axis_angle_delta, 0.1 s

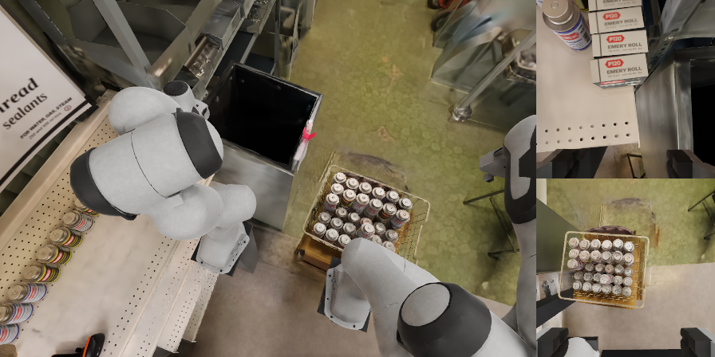R 311 -454 429, 0 0 -100, -1 -100 0, 78. L 257 483 189, 0 10 -100, 99 -10 -1, 61. Camera -137 25 1029, 37 14 -92, 36 -93 0

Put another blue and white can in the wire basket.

right position: 0.0 0.0 0.0
left position: -2.4 2.6 -0.2; rotation: 0.01 -0.07 1.00 2.0; gripper: 6.3
